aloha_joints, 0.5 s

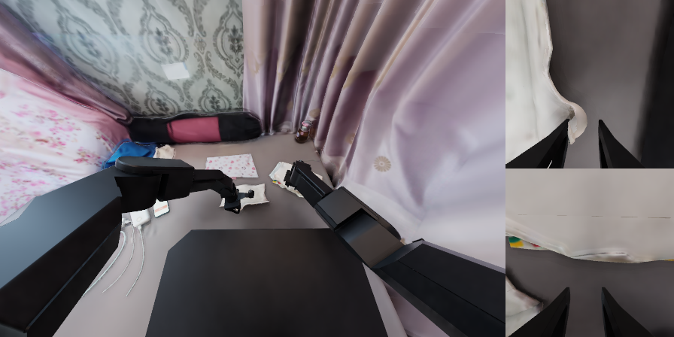R joints -24 9 35 -57 -38 -45 67, 529 -173 83, -1 0 -100, -39 -92 0, 31. L joints 49 -18 -110 51 57 -39 -33, 422 107 59, -31 -21 -93, -94 -7 33, 29. Torso joints 328. Base. Camera 221 24 757, 53 1 -85, -1 -100 -1
[0.847, -0.317, -1.915, 0.892, 0.989, -0.684, -0.572, 0.29, -0.413, 0.154, 0.613, -0.997, -0.668, -0.786, 1.172, 0.31, 0.328, 0.000, 0.000, 0.000]

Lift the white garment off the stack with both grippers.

[0.810, -0.388, -1.920, 1.077, 0.855, -0.428, -0.569, 0.30, -0.413, 0.154, 0.613, -0.997, -0.668, -0.786, 1.172, 0.33, 0.328, 0.000, 0.000, 0.000]
